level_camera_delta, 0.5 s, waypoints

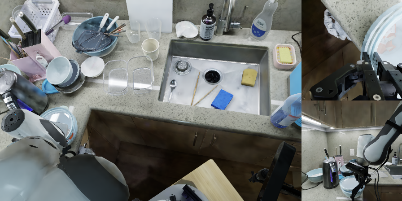R -469 856 244, -8 99 9, -66 -12 74, 11. Camera 964, -10 89 43, 99 11 0

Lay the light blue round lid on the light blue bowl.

R504507498500500501489
